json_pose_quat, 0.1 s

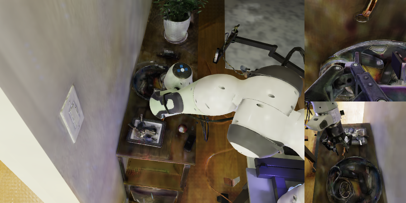R 518 -454 100, 16 -37 -91, 98 16 10, 46. Camera 489 334 1046, 7 -62 -78, -99 -12 0
{"arm": {"position": [0.518, -0.454, 0.100], "rotation": [0.186, 0.642, 0.738, -0.091], "gripper": 0.046}}

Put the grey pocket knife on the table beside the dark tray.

{"arm": {"position": [0.570, -0.519, 0.095], "rotation": [0.184, 0.640, 0.740, -0.095]}}
